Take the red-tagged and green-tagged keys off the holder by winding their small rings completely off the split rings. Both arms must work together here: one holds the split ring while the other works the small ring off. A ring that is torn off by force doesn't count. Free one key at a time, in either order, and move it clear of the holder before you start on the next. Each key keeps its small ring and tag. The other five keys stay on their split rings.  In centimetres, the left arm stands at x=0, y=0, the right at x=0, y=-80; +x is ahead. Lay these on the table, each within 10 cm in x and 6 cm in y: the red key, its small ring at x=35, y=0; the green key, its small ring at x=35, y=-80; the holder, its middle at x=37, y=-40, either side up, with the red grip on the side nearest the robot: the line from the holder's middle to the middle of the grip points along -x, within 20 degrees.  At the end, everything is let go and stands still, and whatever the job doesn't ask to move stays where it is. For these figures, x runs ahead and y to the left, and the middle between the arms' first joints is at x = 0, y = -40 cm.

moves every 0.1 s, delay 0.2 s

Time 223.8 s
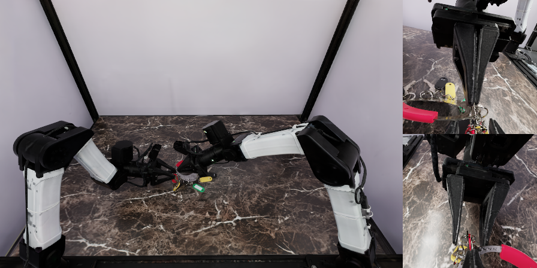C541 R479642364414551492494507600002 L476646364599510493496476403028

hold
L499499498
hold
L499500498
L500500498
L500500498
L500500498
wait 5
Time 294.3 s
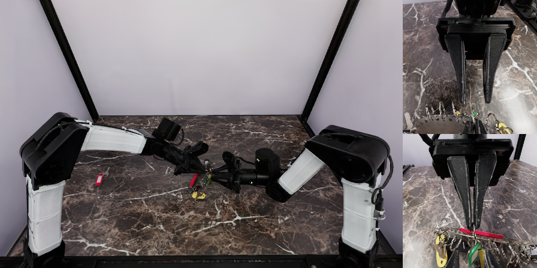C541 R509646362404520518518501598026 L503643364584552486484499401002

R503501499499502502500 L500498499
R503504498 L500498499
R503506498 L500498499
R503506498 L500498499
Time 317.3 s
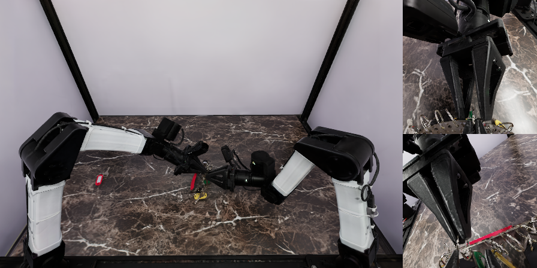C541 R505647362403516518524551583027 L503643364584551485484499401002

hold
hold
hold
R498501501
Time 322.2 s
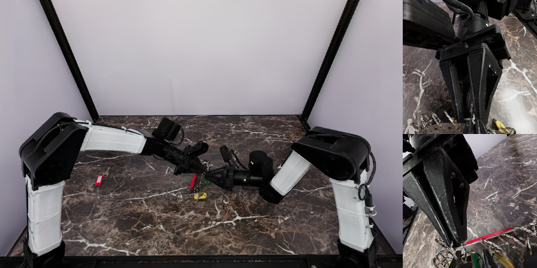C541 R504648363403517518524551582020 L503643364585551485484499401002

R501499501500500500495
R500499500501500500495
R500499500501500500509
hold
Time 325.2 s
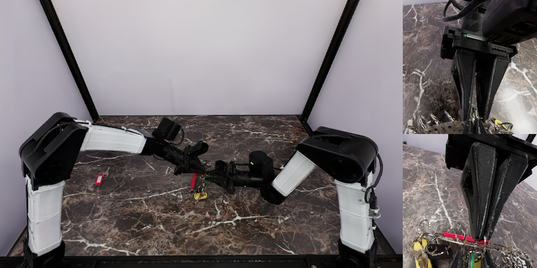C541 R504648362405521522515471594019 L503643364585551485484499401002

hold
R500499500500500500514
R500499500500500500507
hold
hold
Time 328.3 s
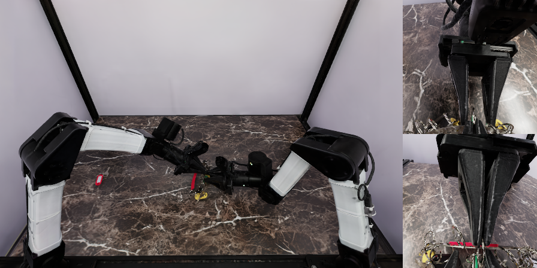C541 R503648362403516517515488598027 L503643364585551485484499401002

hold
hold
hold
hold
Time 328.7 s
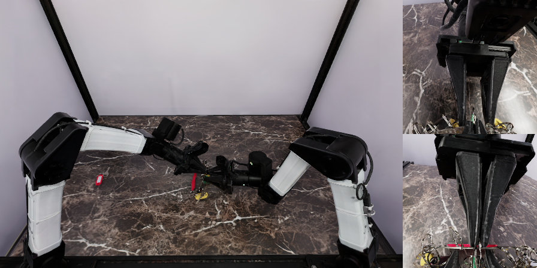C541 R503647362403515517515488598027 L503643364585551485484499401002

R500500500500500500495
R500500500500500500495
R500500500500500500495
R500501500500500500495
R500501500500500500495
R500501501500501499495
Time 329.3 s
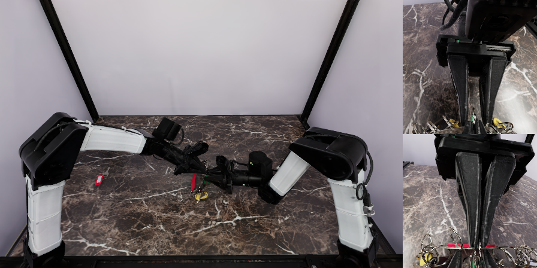C541 R503647362403515516515488598020 L503643364585551485484499401002

R500501501500501499495
R500501501500501499495
R500501501500501499508
hold
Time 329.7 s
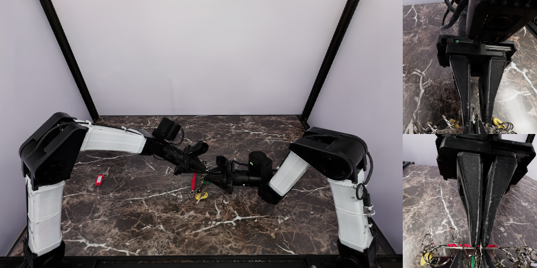C541 R503647362402515516515488598019 L503643364585551485484499401002

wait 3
R502501501496501499500
R503501501492501499500
R504501502488501498500
R506501502484502498500
R506501503480502498500
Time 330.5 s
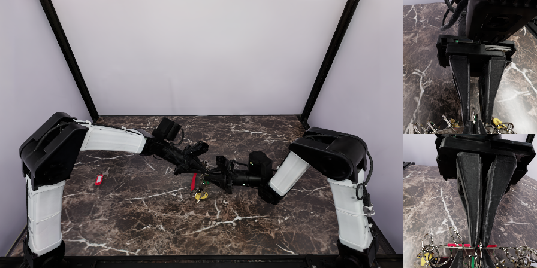C541 R503647362403515516515489598019 L503643364585551485484499401002

R507500503478502500500
R506499502476501501500
R505499500475500501500
R505498500475500502500
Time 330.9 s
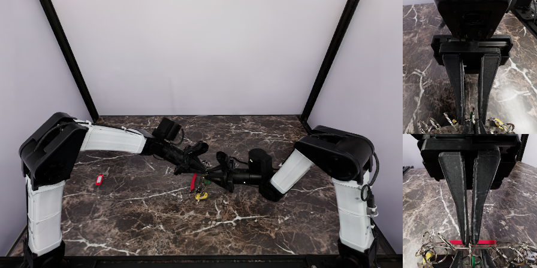C541 R504647363403519516517503598019 L503643364585551485484499401002

R505497500476500502500
R504497500477501503500
R504496500478501503500
R504496500483501502500
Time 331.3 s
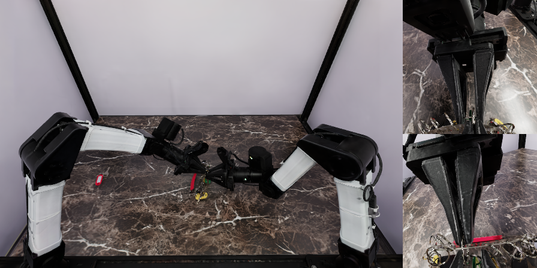C541 R504647363403520513518523596019 L503643364585551485484499401002

R504496500489500501500
R503496501493500501500
R503496501495500501500
R503496501496500501500
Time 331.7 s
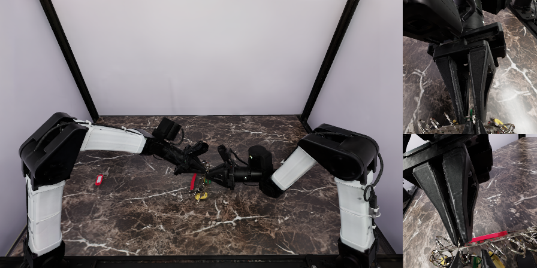C541 R504647363403520512518535592019 L503643364585551485484499401002

R503496501
R503496501
R502497501
R501498501
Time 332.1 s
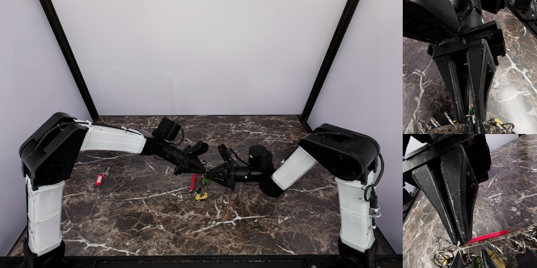C541 R505647363403520511518539590019 L503643364585551485484499401002

hold
hold
hold
hold
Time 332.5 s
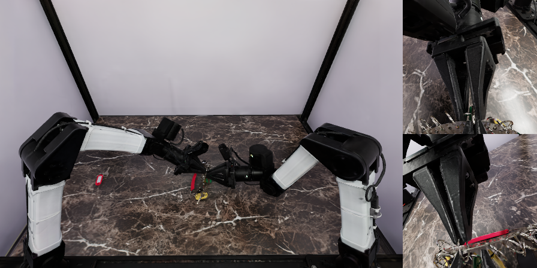C541 R505646363403520511518540590019 L503643364585551485484499401002

R501498500
R501497500
R502497500
R502496500
R502496500
R502497499
R501498499
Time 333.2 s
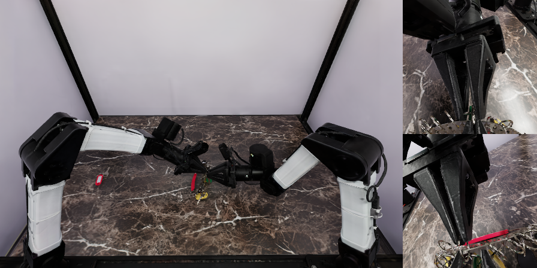C541 R505646363403521510518540590019 L503642364585551485484499401002

R501498499
R501498499
R501498499
R501498499
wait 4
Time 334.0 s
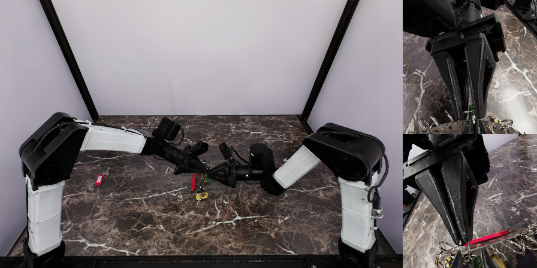C541 R505645363403521511518540590019 L503642364585551486484499401002

hold
hold
hold
hold
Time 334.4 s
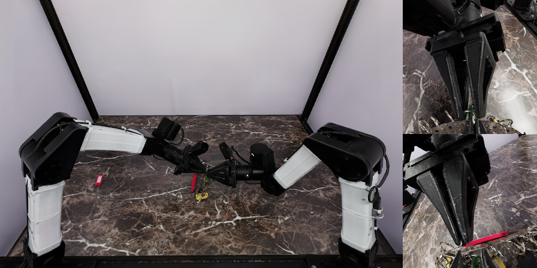C541 R505645363403520511518540590019 L503642364585551485483499401002

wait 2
R500501499
R501501498
R501501498
hold
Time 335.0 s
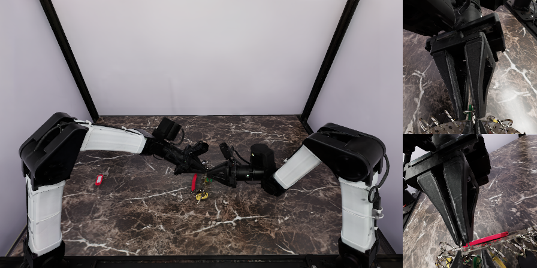C541 R506645363403520511518539590019 L503642364585551485483499401001

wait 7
R500501498
R499501497
R499501495
R499501494
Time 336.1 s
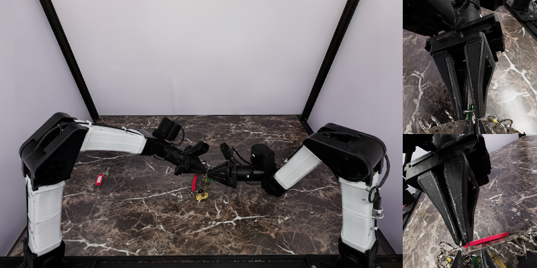C541 R506645363403520511518539590019 L503642363585551485483499401001

R499501495 L499501501
R499502495 L499501502
R499502496 L499502502
R499502497 L499501502
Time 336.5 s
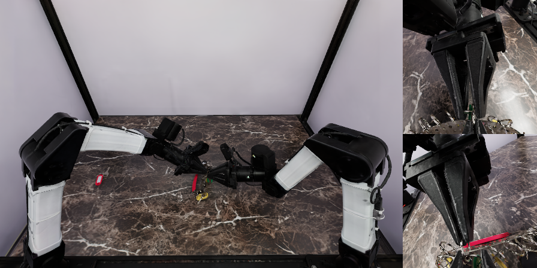C541 R506645362403520512519539590019 L504642363585550484482499402001

R499501498 L499501502
L499501502
hold
hold
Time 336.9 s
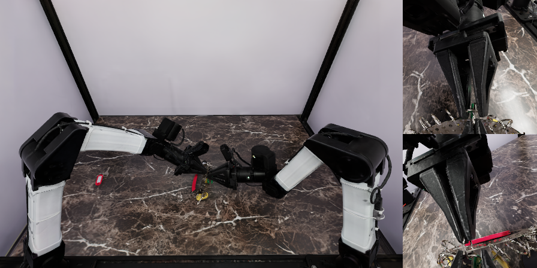C541 R506645362403520512519539590019 L503642363585551484483499402001

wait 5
R498500497
R498500494
R498500492
R498500491
R498500491500496500500 L501500502501505500499
R499500491500493500500 L501500503501511500499
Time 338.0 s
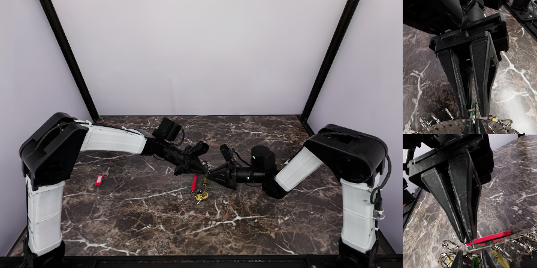C541 R506645361403520512519539590019 L503642363585551484483498402002

R499500491500490500500 L501500504501517499499
R498501489499487499500 L502502505501521498499
R497501488499487499500 L501502503501516497499
R496502486499487499500 L499502500502511497499
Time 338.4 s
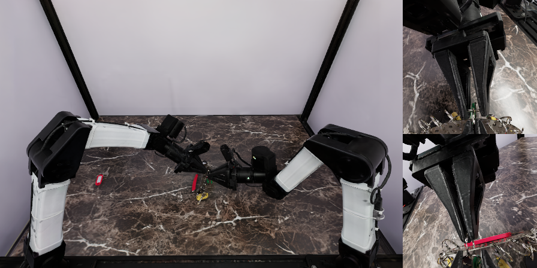C541 R506645361403519512519538590019 L504642364582552476474496403001

R495503485498488499500 L498503498502506497499
R496503486498490499500 L499503500501503498499
R496504488498492499500 L499504502
R496504489498493499500 L500504503
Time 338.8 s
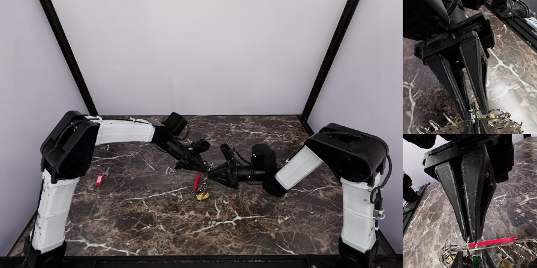C541 R506644361402519508514538591019 L504641363580551468464498407002

R497504491498494499500 L500504503
R498503493498495499500 L500504504
R499503495499496499500 L501503505
R499502495499497500500 L501502505
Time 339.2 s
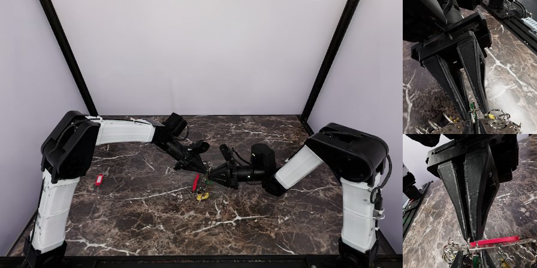C541 R506644360402520505512538592019 L503642363580550467463497407002

R500501496 L501501506
R500500497 L501500506503499500499
R499500497 L501500506503499500499
R499500497 L501499506
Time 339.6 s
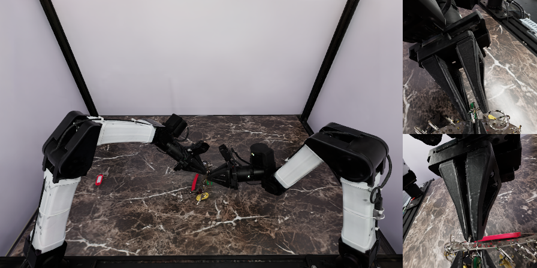C541 R506645360402521503511539591019 L503642362580550466463496407002

R499499497 L501499505
R499499497 L501498505
R499499497 L501498505
R499499497 L501498505
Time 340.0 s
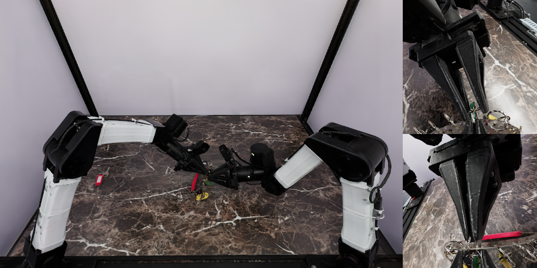C541 R506645360402521503511539591019 L504643363580550466462496407002

R499499497 L501498504
R499499497 L501498504
R499499496 L501499504
R499499497 L501499503
R499500496 L500499503
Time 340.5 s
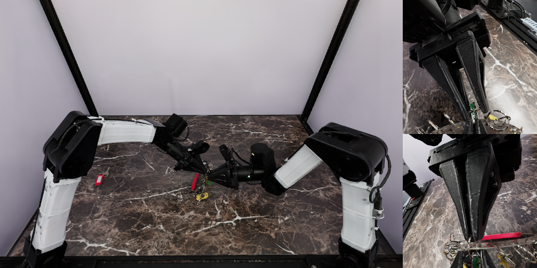C541 R506645360402520503511539591019 L504643363580550466463497407002

R499500496 L500499503
R499500496 L500499503
R499500497 L500499503
R499500497 L500499503
R499500497 L501499503
R499500497 L500499503
R499500497 L500499503
R499500496502497500500 L501499503502502500499
R499500495504495500500 L501499504502505500499
R499500494505493500500 L501499504501508500499
R499501492507491499500 L501500504501510499499
R498501491506491499500 L499500501500508498499
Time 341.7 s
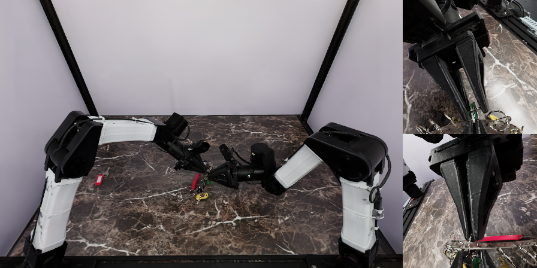C541 R506645360402520504511538592019 L504642363579551465461497408002

R496501489504491499500 L498500499500505498499
R496500488502492500500 L498500498499503498499
R497500489501493500500
R497500490501494500500
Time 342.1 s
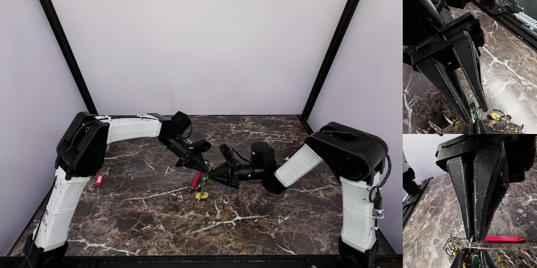C541 R506645361402520503510533594019 L504642364576552460454499411002

R497501490500494500500
R497501490500494500500
R497501490500494500500
R497501490500494500500
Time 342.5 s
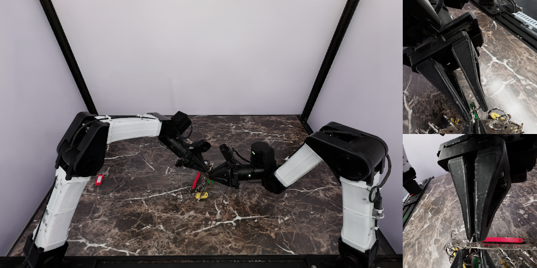C541 R506645361402520502509533594019 L504642364576552460453499411002

R497501490500494500500
R497501490500494500500
R497501490500494500500
R497501491500495500500
R497501491500495499500
R497501491500495499500
R497501490504493499500 L499501501498501498499
R497501489507492500500 L499501501498503498499
R497501488510491500500 L499500501498504498499
R497501487512491500500 L500501501497505498499
R497500487510491500500 L499500501497503498499
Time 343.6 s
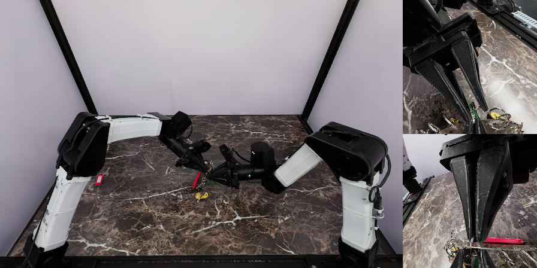C541 R506645361402520502508530595019 L504642364575552459452499412002

R497500487507492500500 L499500501497502498499
R497500487504492500500 L499500501498500498499
R497500487503492500500 L499500501497500498499
R497500487502493500500 L499500501497500498499
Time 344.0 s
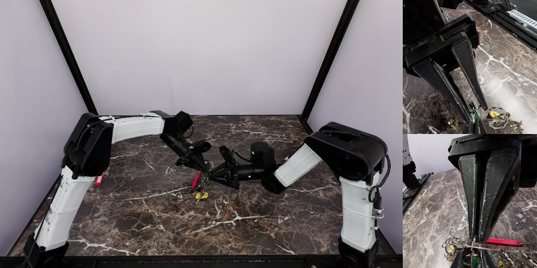C541 R506645361402520502507523597019 L504642364573552456449499414002

R497500487502493500500 L499500501497499498499
R497500487501493500500 L499500501497499498499
R497500487501493500500 L500500501497499498499
R497500487501493500500 L500500501497499498499
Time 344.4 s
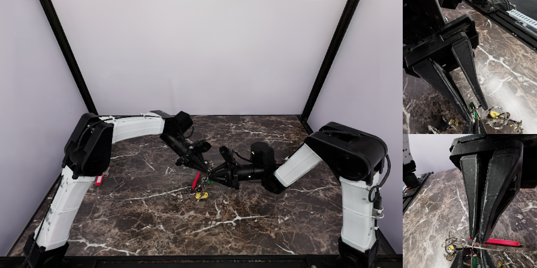C541 R506645361402520502506522597019 L504642364573552456448500414002

R497500487501493500500 L499500501497499498499
R497500487501493500500 L499500501497499498499
R497500487501493500500 L500500501497499498499
R497500487501493500500 L500500501497499498499
R496500486503493500500 L500500501497500498499
R496500485505492500500 L500500501497501498499
R496500484506492500500 L500500502497502498499
R496500483508492500500 L500500502497503498499
R496500484506492500500 L500500502497502498499
R496500484505492500500 L500500501497501497499
R496500484503493500500 L500500501497500497499
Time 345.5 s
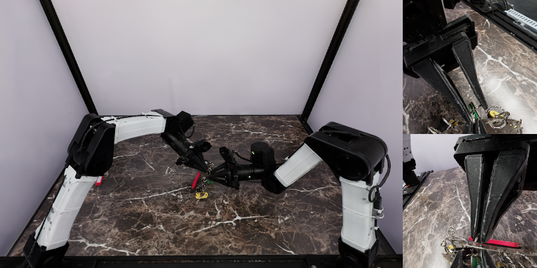C541 R506645361402520502505518598019 L504642364572552454446499416002

R496500484503493500500 L500500501497500497499
R496500484502493500500 L500500501497499497499
R496500484502493500500 L500500502497499497499
R497500484502493500500 L500500502497499497499
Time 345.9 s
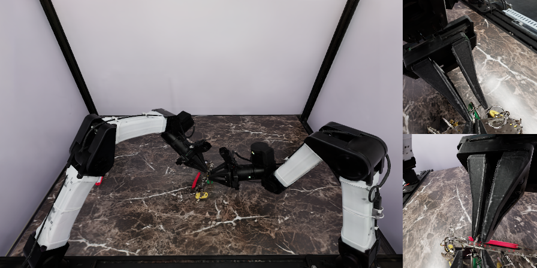C541 R506645360402520502505516599019 L504642364571553453445499416002

R497500484502493500500 L500500502497499497499
R497500484502493500500 L500500502497499497499
R497500484501493500500 L500500502497499497499
R497500484501493500500 L500500502497499497499
R497500484501493500500 L500500502497499497499
R497500484501493500500 L500500502497499497499
R497500484501493500500 L500500502497500497499
R498500484501493500500 L500500502497501497499
R498500484501493500500 L500500502497502497499
R499500484501493500500 L500500502497503497499
R499500484501493500500 L500500502497502497499
R499500484501493500500 L500500502497501497499
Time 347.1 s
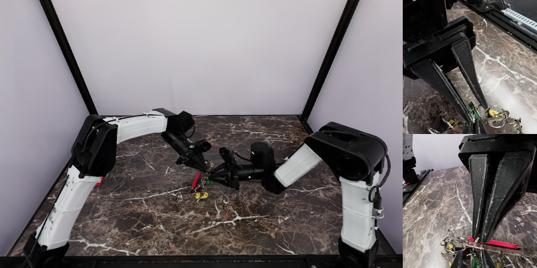C541 R506645360402520502505515599019 L504642364570553452444499417002

R499500484501493500500 L500500502498500497499
R499500484501493500500 L500500502497500497499
R498500484501493500500 L500500502497499497499
R499500484501493500500 L500500502497499497499
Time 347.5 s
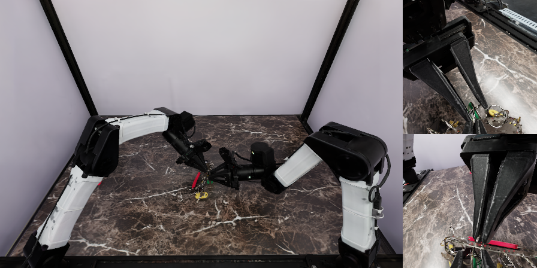C541 R506645360402520502505515599019 L504642364569553451443499418002

R499500484501493500500 L500500502497499497499
R499500484501493500500 L500500502497499497499
R498500484501493500500 L500500502497499497499
R499500484500493500500 L500500502497499497499
R499500484500493500500 L500500502497499497499
R499500484500493500500 L500500502497499497499
R499500484500493500500 L500500502497499497499
R498500482500493500500 L500500502497499497499
R498500481500493500500 L500500502497499497499
R498500479500493500500 L500500502497499497499
R498501478500493500500 L500500502497499497499
R498501478500493500500 L500500502497499497499
R498501479500493499500 L500500503497499497499
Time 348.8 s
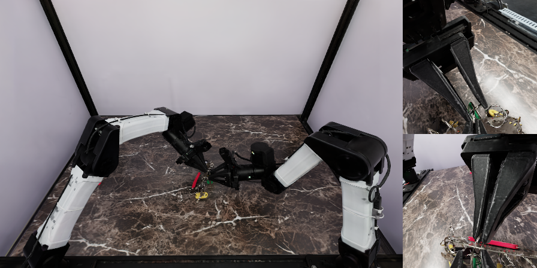C541 R506645360402520502505515599019 L504642364569552450442499418002

R498501479500494499500 L501500503498499497499
R498501480500494499500 L501501503498499497499
R498501480500494499500 L501501504498499497499
R498501480500494499500 L501500504498499497499
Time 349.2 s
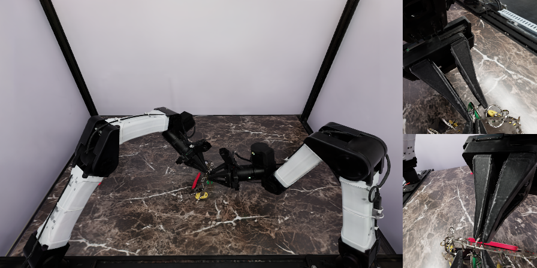C541 R506645360402520501504514599019 L504642364569552450442498418002

R498501480499494499500 L501500504498499497499
R498501481500494499500 L501500504498499497499
R499501481500494499500 L501500505499499497499
R499501482500494499500 L501500505499499497499
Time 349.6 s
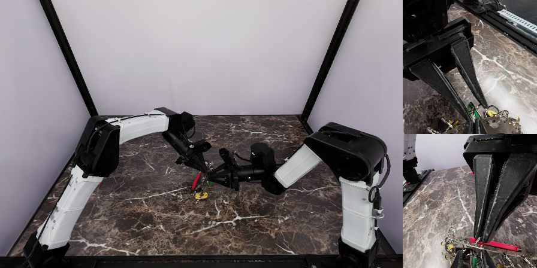C541 R506645360402520501504514599019 L504642363569552450442498418002

R499501482500494499500 L501500505499499497499
R499501481500494499500 L501500505499499497499
R499501481500494499500 L501500505499499497499
R499501482500494499500 L501500505499499497499
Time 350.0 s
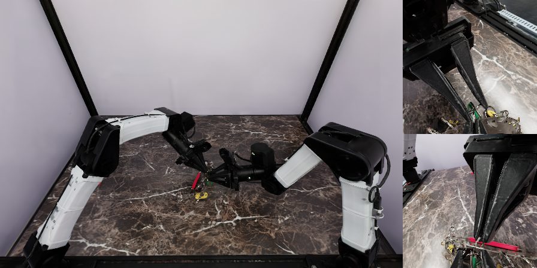C541 R506645360402520501504514599019 L504642363569552449442497418002

R499501482500494499500 L501500505499499497499
R499501482500494499500 L501500505499499497499
R499501485501497499500 L501500504499490497499
R499501489501500499500 L501500503499482497499
R499500492503503499500 L500500502500475497499
R499496501505507500500 L501495508503471499499
R502495507505508500500 L505494513504475499499
R504496511505511500500 L506494514503475499499
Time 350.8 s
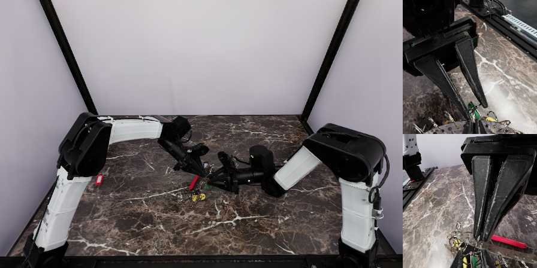C541 R505646356402521499502515599019 L503644360575549456452495412002

R504496513504512499500 L506494510502474499499
R503496512504511499500 L506494508503478499499
R502495510504509500500 L505492507503483500499
R503494510504508500500 L505492508503489500499
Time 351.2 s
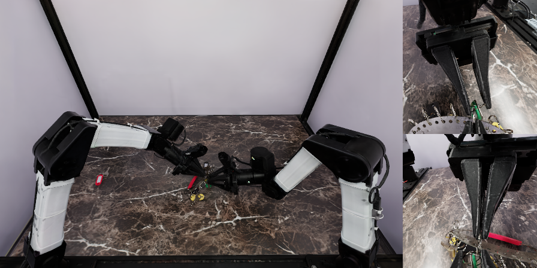C541 R505646357402521504507512599019 L502644361582550473471496404002

R503495507503507500500 L505493505503493499499
R502495505502505500500 L505493503504495499499
R502495504502505500500 L504493502504496499499
R502495504501504500500 L504493502505497500499
